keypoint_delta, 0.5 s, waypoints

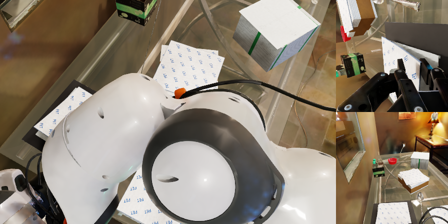R -175 729 230, 44 50 74, -29 86 -42, 28. Camera 801, 5 89 45, 100 -6 0

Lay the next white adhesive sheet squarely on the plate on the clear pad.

R508492503507494511479552460
